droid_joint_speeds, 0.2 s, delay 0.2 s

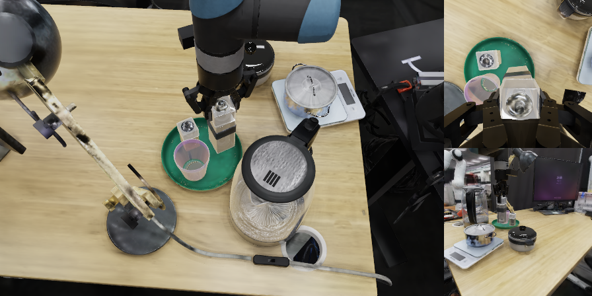R joints -181 -79 103 -114 -90 64, 542 126 173, 0 0 -100, -91 -42 0, 42. Camera 509 521 789, 4 -45 -89, -100 -7 -1

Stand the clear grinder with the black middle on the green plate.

[0.00, 0.02, 0.02, -0.04, 0.00, 0.00, 0.98]
